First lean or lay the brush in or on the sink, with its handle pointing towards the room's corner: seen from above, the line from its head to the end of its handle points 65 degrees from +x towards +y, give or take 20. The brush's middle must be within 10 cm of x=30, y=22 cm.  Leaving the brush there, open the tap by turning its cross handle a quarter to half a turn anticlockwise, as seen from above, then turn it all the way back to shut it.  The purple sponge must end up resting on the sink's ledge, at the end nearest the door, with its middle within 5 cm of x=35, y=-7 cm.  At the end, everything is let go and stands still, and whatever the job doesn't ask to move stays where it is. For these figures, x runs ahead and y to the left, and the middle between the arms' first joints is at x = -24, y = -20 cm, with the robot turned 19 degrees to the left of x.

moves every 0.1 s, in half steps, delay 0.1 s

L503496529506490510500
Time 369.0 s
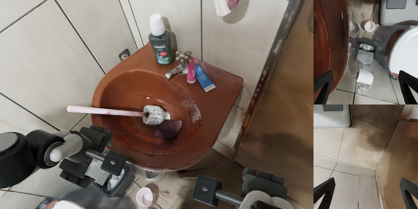C557 R525620257504600501538498592089e553533185 L439619288500600502463502407089e368534258

L507490557512482521500
L516486575516480524500
L523484575515482522500
L520490574516480524500
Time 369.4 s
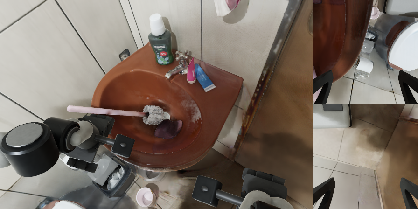C557 R525620257504600501538498592089e553533185 L438619299485599507476503403089e376536265

L520492574516480524500
L522496573516480524489
L522498573516480524489
L522504567515482522482
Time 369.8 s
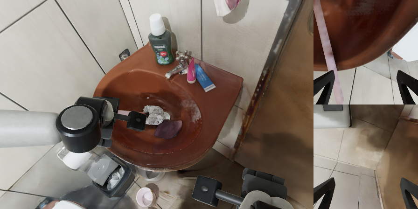C557 R525620257504600501538498592089e553533185 L439619314465593512491510401081e393537273

L524506555511486517489
L519506542510488513494
L515502522505494509500
L514502518505496507489e544496502
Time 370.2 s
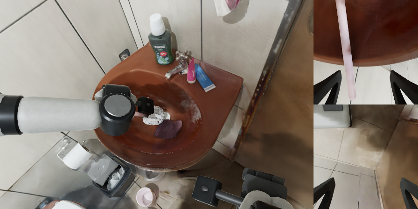C557 R525620257504600501538498592089e553533185 L440621324452587514500516401066e408539277

L511502522505494507489
L511498528507496508494
L514498520507498506500
L512500515504498505500
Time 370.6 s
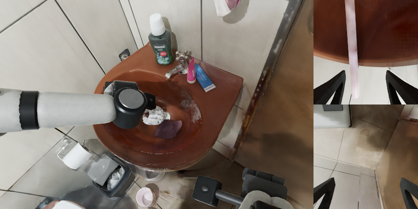C557 R525620257504600501538498592089e553533185 L440622328447584514505520402054e416539277

L511502511
L508502510501498504500
L508502510
L510504509501500504500
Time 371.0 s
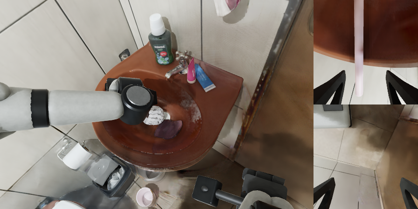C557 R525620257504600501538498592089e553533185 L441621331444582515507522403054e420540277

L508506505
L509506501
L508504499e512498498
L506502500
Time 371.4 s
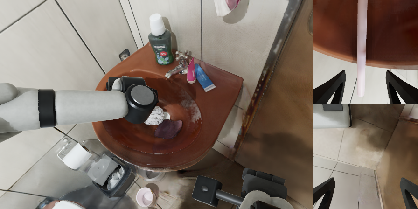C557 R525620257504600501538498592089e553533185 L441622332443581514508523403054e422541276

L507498502
L509492507
L507498502
L504500500
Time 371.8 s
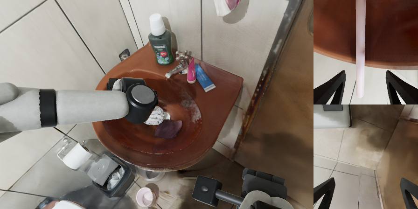C557 R525620257504600501538498592089e553533185 L441623332443581515507523403054e423541276

hold
hold
hold
hold
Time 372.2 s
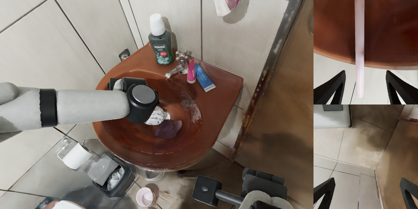C557 R525620257504600501538498592089e553533185 L442623332443581514507522403054e423541276

L497528510
L495556521
L493562516498502501500
L492568507
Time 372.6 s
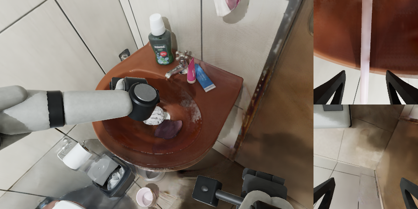C557 R525620257504600501538498592089e553533185 L441627335443581516506523403054e424545276

L497560514499504498500
L493554516
L494538502
L493530503500500500493
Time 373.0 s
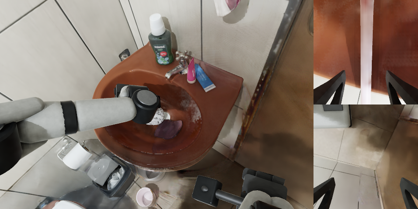C557 R525620257504600501538498592089e553533185 L440638338444581516504522403054e426553276

L493528505500502500493
L487528505500500500495
L487526501
L492518501500500500492
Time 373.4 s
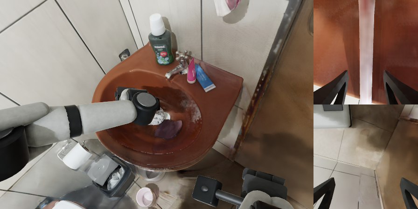C557 R525620257504600501538498592089e553533185 L439642339444581517504523403047e426556276

L492516501501500502492
L492514501
L491514499
L492514501
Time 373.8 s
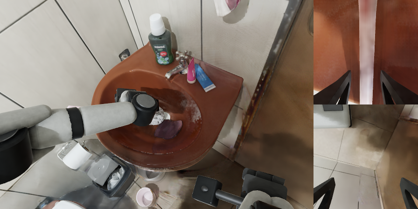C557 R525620257504600501538498592089e553533185 L438644340444581517504523403039e427558276

L490514502e506500498
L489510500e506498498
L499506496498500501460
L503500501500502500460
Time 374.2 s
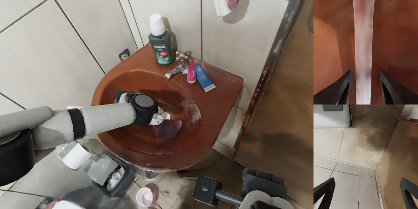C557 R525620257504600501538498592089e553533185 L436647339444581516505522403032e427559275

L500500500500502500475
L496500501500500500483
L498500501500500500483
L498500501500500500483
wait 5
L501476508500510506490
L505454517498522511490
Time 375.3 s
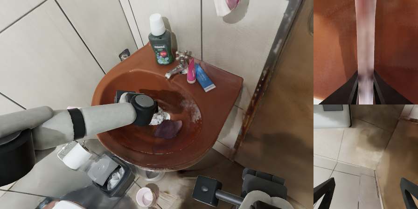C557 R525620257504600501538498592089e553533185 L436646340444581518502523403018e427558275

L506454526497532510490
L500466532500536506490
L491484531502538506490
L490488534501538504490
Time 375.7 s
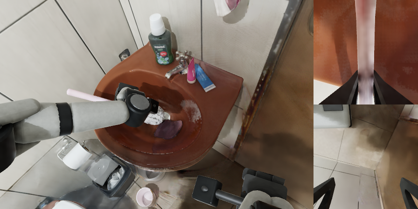C557 R525620257504600501538498592089e553533185 L438640344445578529479521404018e423552276

L496492534501538502490
L500492534503540501490
L502496532503540501490
L503500529500540500490
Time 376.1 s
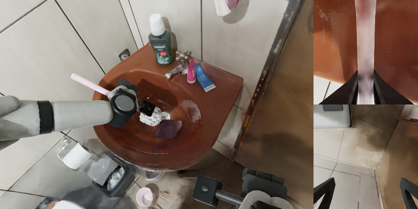C557 R525620257504600501538498592089e553533185 L438639350455578544452521414018e416548277

L506498528502540499490
L508498527502540499490
L512500525500540500490
L512500525500538500490
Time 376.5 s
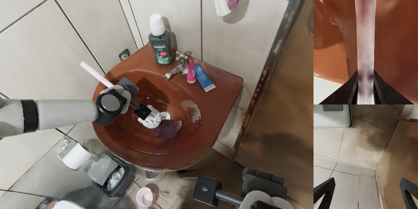C557 R525620257504600501538498592089e553533185 L441640355470578555430521432018e410546277

L514504525499538498490
L509506529499538498490
L508512527497538499490
L512518521497536497490
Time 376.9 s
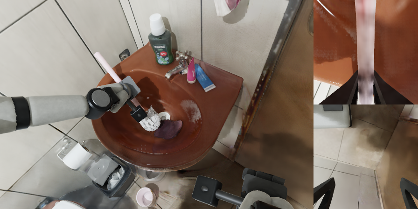C557 R525620257504600501538498592089e553533185 L445641359489580559413521455018e408545276

L509514512497520497490
L511518506497516497490
L522518507497520497490
L516516509497518499490
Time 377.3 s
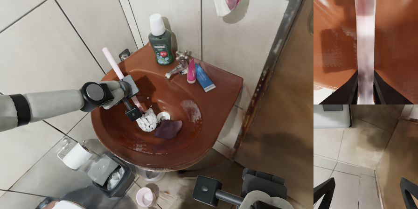C557 R525620257504600501538498592089e553533185 L446643362500581559407522470018e409547277

L510516505496514500490
L511510502497510499490
L510510503499506498490
L507512502
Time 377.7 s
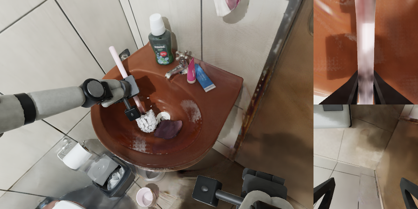C557 R525620257504600501538498592089e553533185 L448645363506582557405522478018e412549277

L503514501497504499490
L504514500
L503512501
L504508499
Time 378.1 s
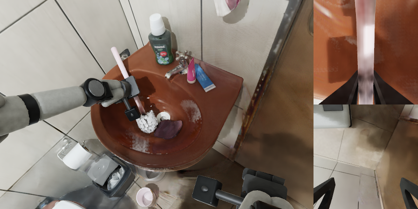C557 R525620257504600501538498592089e553533185 L448647364508583556405522480018e413551277

L504506499
hold
hold
hold
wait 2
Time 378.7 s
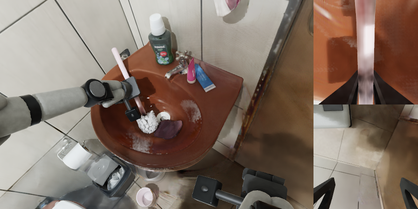C557 R525620257504600501538498592089e553533185 L448648364508583556405522480018e414552277

hold
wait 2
L502498499500500500514
L499498498500500500505
L499498498500500500526
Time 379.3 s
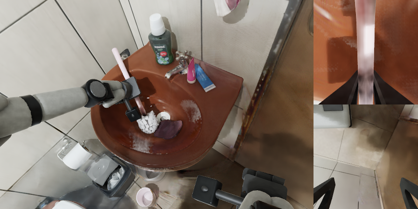C557 R525620257504600501538498592089e553533185 L448648364508583556405523480021e414552277

L499498498500498500520
L500484489500498500514
L496472480
L485436474499494498500
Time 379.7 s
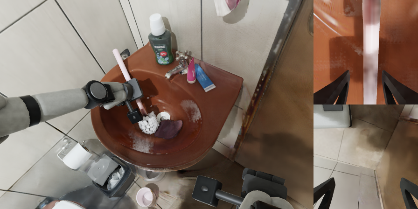C557 R525620257504600501538498592089e553533185 L451648361510584554405524481044e412550277

L480410465500488494500
L486416480495478487495
L492438497492470480495
L499460503489468478493
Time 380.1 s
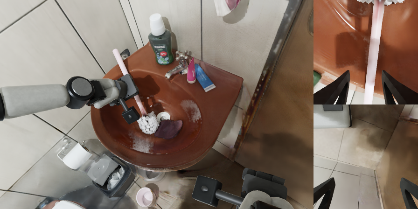C557 R525620257504600501538498592089e553533185 L451634355512584552409531471041e402538275

L504474494487470477500
L506476500487470477495
L503478501487470477500
L500484500485468478494
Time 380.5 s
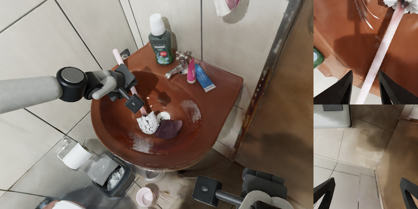C557 R525620257504600501538498592089e553533185 L453627355517586548424542451034e399536274

L501488497485468478500
L503488497484470476494
L505490496484470476500
L502490499485470478495
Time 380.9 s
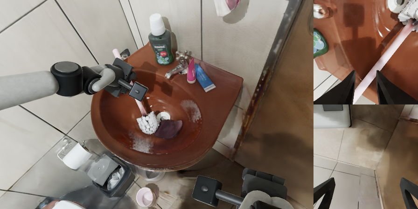C557 R525620257504600501538498592089e553533185 L456623355523587544444549433027e396536274

L504490499485470478500
L506488498486470475495
L506486498486470475500
L506488500486470475494
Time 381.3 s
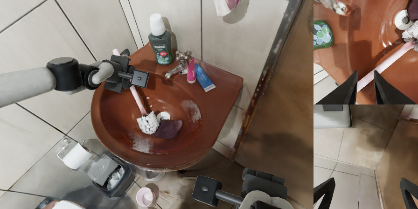C557 R525620257504600501538498592089e553533185 L458620356530586541468549419021e394537274

L507488502487470477500
L509488501487470477495
L511488500486470475500
L511488502486470475495
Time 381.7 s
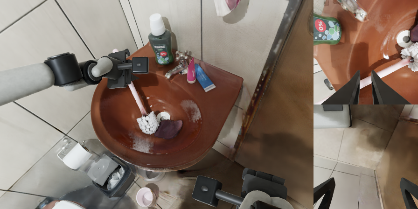C557 R525620257504600501538498592089e553533185 L461616356537584540494545411014e393538274

L510490503486472475500
L513490501486472475500
L514492503485470478500
L519494504485470478500
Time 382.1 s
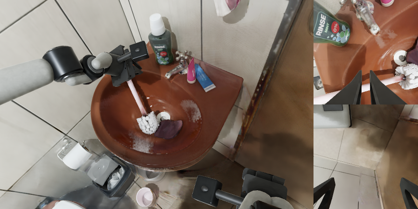C557 R525620257504600501538498592089e553533185 L464613358544580541521535409010e393541275

L526494505486472475500e505530507
L534498506484472476495e512536508
L537504507484472476495
L551512515484474476494
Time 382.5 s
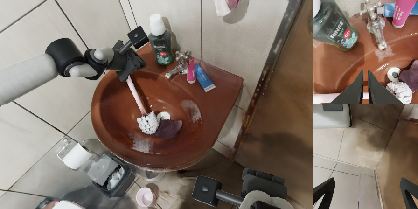C557 R525620257504600501538498592089e553533185 L469610360549575544544522413003e394546276

L547520522486476480500
L538520515488482485500
L537518507491488488500
L530516510493490492500
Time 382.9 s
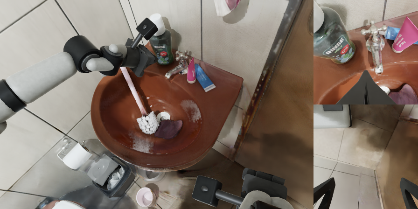C557 R525620257504600501538498592089e553533185 L478611365553571546559509419000e402552278

L524514512493492494500
L523512508494494496500
L519510505496494495500
L514510503496496495500
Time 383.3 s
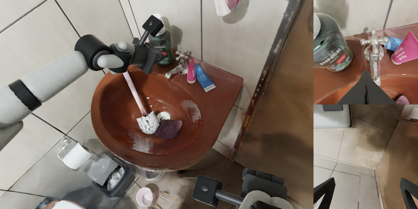C557 R525620257504600501538498592089e553533185 L483612367554570547563503423000e408554279

L510510503
L505510502497496499500
L510506503
L511506502497496497500
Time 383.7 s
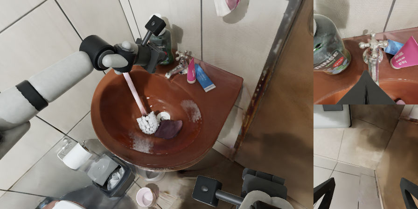C557 R525620257504600501538498592089e553533185 L484614368554570547565501424000e411556279

L508508503
L504506500
L501504497
hold
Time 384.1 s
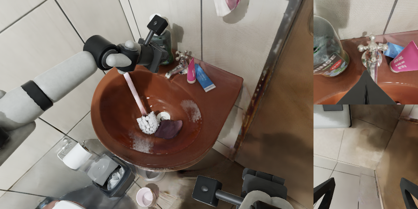C557 R525620257504600501538498592089e553533185 L486614369554570548567500425000e413557279

hold
L497504499
hold
Le495530498
Le493558492
L502508495e499574487
L508514488e511578483
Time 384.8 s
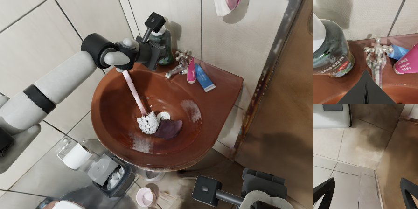C557 R525620257504600501538498592089e553533185 L485613370553569549568501426000e412562279

L503508492e519582478
L496498500e526582473
L484502504e534582467
L476506505498492501500e540576465
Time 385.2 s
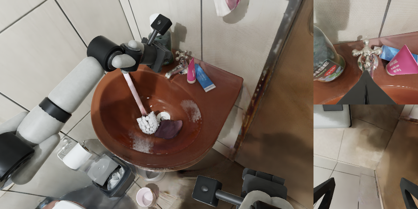C557 R525620257504600501538498592089e553533185 L489614368555569547564500424000e415572276

L473504508498492501500
L470498512498492501500
L465498516498490501500e524546478
L465498516501490502500e524546478
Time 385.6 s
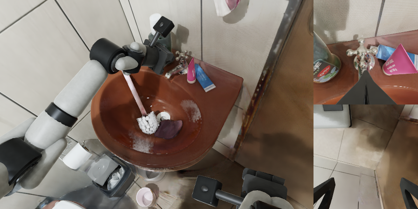C557 R525620257504600501538498592089e553533185 L490615367556569545564499423000e417576275

L466500513500490500500
L466504511498490501500
L470504512499492503500
L478498511501494502500e512518491
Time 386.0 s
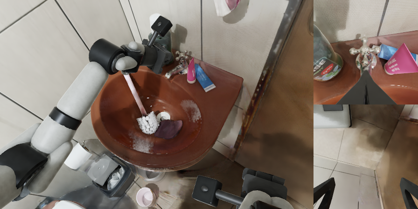C557 R525620257504600501538498592089e553533185 L488615368555570546565499424000e419579273

L491498505e510514492
hold
L496502501
L494500502
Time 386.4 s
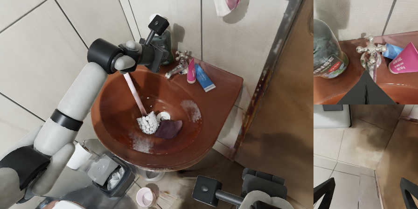C557 R525620257504600501538498592089e553533185 L487614369554569548566500425000e420581272

L494502502
hold
hold
hold
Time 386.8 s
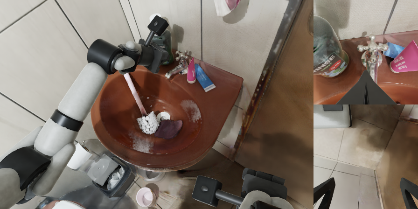C557 R525620257504600501538498592089e553533185 L486615369554570548567500425000e420581272

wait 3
L507510508
L515520516
L521528520
L522520524
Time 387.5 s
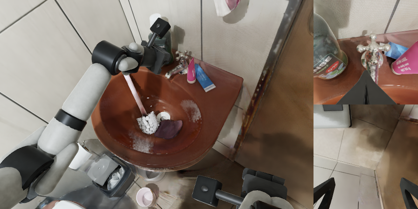C557 R525620257504600501538498592089e553533185 L487619370553571547567499426000e422580273

L518500519
L516496509501500497500
L515500505502496499500
L514502499502492499500
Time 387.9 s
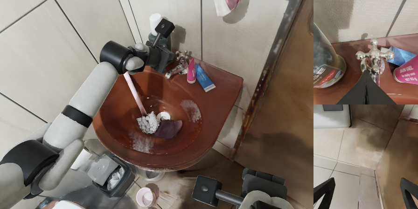C557 R525620257504600501538498592089e553533185 L490621372554570547567498426000e427577273

L513498495503488501500
L510498494500488500500
L513502490499488498500
L513502490499490498500
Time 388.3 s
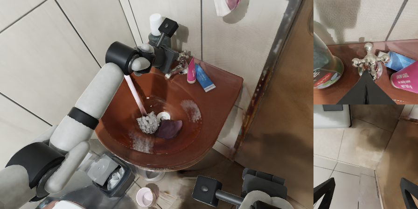C557 R525620257504600501538498592089e553533185 L492620372550570551572500431000e430578272

L513502490500492500500
L512500491500494500500
L513500490499494498500
L514502492499492498500
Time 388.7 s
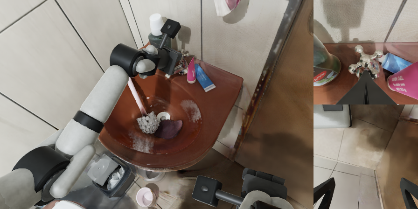C557 R525620257504600501538498592089e553533185 L494620371547570554576500435000e432580271

L514502492499492498500
L512502493
L509502495
hold
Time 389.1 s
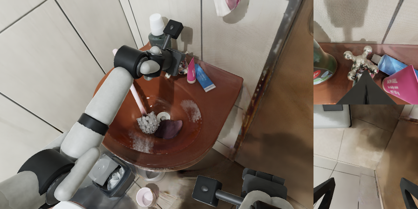C557 R525620257504600501538498592089e553533185 L496620370545569556578499438000e434581270

hold
hold
L506502498500496500500
L509504496500492500500
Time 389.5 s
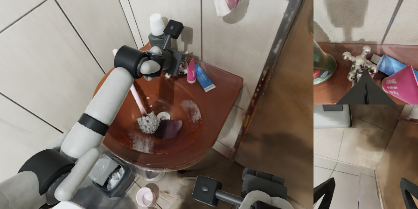C557 R525620257504600501538498592089e553533185 L496620370545569556579499438000e434581270

L513504499500492500500
L513502501
L507504502
L502496510
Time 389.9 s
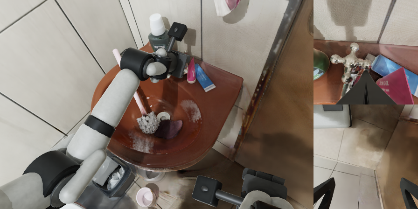C557 R525620257504600501538498592089e553533185 L498622368543570556581497441000e437580269

L502492516503496501500
L501494513
L504492511
L505492513
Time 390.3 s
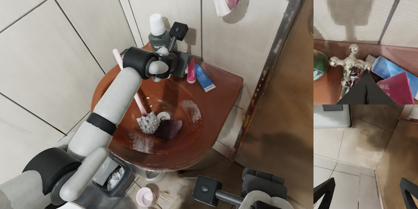C557 R525620257504600501538498592089e553533185 L499623369542571556582497442000e439578270

L502490512
L502488510
L499490509
L499488509
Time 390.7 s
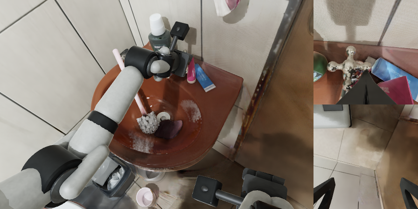C557 R525620257504600501538498592089e553533185 L500623370542571556582497442000e440577270

L499488509
L499490509
L498490507
L500492504
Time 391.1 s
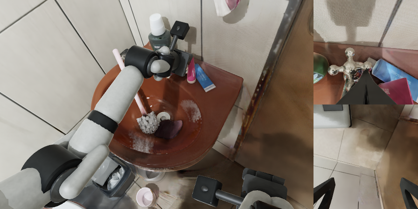C557 R525620257504600501538498592089e553533185 L500623370542571557582498442000e440576270

hold
hold
L494500496
L490498491
L485500489
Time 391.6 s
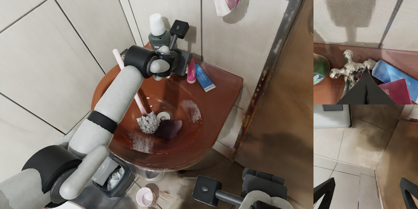C557 R525620257504600501538498592089e553533185 L500621370543570558582498442000e439577270

L482508486499500503500
L479520485497504503500
L478524487494506502500
L477520496494508502500
